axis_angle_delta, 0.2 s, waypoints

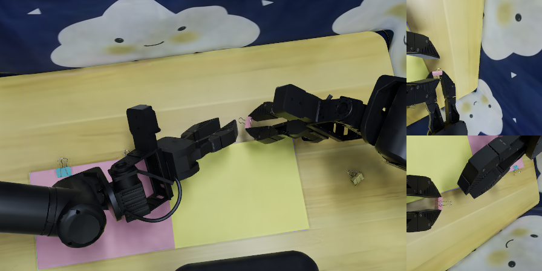R 370 -113 101, 19 56 -81, 94 -33 0, 22. L 364 -45 141, 44 -71 -56, -35 -70 62, 39. Camera 156 25 1018, 22 -3 -98, -13 -99 0

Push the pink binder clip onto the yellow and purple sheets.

right position: -0.2 0.7 0.0; rotation: 0.53 -0.17 -0.83 3.1; gripper: 1.2
left position: 0.0 -0.5 0.0; rotation: 0.12 -0.16 0.98 0.9; gripper: 4.0
